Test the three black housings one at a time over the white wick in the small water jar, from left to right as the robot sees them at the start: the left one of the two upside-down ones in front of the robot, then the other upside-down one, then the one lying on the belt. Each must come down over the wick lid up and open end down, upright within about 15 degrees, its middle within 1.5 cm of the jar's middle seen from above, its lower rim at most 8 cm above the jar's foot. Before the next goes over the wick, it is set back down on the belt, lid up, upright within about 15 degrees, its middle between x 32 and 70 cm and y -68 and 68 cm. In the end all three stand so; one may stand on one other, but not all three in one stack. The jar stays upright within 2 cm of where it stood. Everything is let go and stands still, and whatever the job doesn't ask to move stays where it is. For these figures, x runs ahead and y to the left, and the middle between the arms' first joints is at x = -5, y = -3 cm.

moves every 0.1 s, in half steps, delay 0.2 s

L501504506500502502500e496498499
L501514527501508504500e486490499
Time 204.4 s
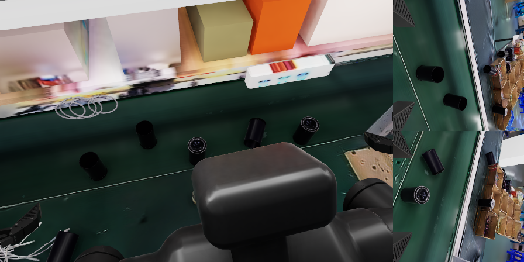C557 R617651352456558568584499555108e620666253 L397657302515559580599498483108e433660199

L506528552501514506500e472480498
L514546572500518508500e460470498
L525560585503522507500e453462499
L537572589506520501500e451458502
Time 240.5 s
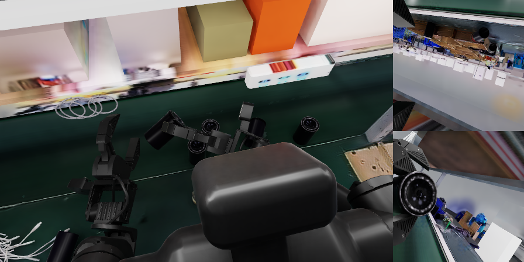C557 R477653348403496526513578561061e615668291 L452653356511503599474404506108e420662213

R561560392577452442490e572390566
R582578429567462442490e564390546
R588572461555472450490e553400529
R579556486543482462490e540420514
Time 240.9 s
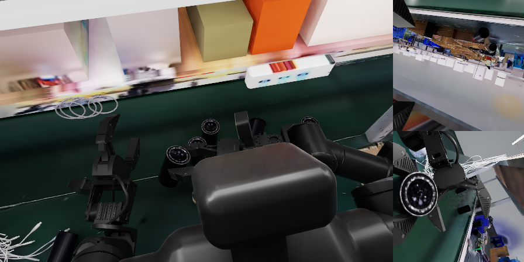C557 R485661323405530496505528596061e629650306 L452653356511503599474404506108e420662213

R552534496524490474490e524452505
R523514499508496489490e507480504
R506502499
R503502496
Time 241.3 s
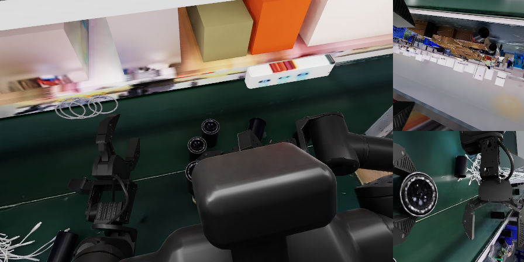C557 R497671320415553496498503600061e637636309 L452653356511503599474404506108e420662213

R501502496
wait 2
R502512498
R504522501
R504528501
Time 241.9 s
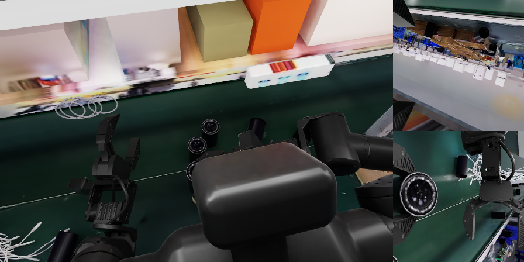C557 R498672320415553496497502600061e637635309 L452653356511503599474404506108e420662213

R504528503
R504528501500500498490
R504528501
R502526500
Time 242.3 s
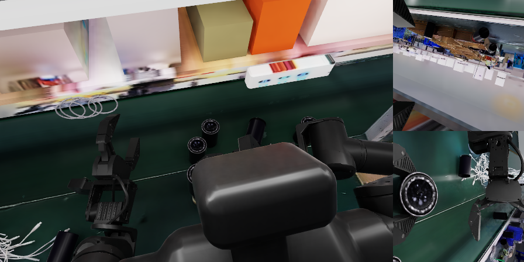C557 R498677321415553497497502600061e638636307 L452653356511503599474404506108e420662213

R500528500
R500528500
R500526498
R500522498
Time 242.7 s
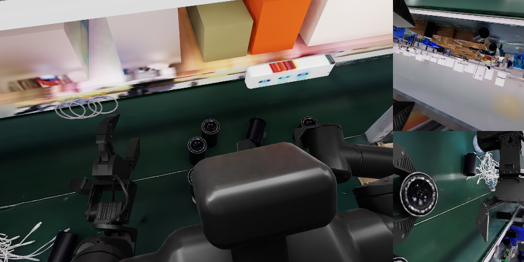C557 R499682321416554497497501600061e638637306 L452653356511503599474404506108e420662213

R498518498
R498512500
R500510500
R500506500
